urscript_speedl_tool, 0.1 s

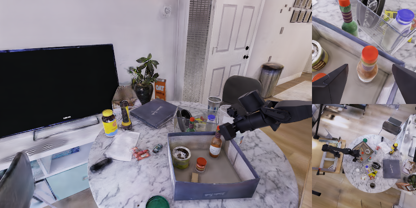R 307 416 548, -37 71 60, 85 0 53, 58. Camera 599, -1 46 89, 100 1 0

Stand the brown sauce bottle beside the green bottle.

speedl(in_tool([-0.002, 0.001, 0.113, 0.00, 0.00, 0.00]), a=5)
rq_move(79)
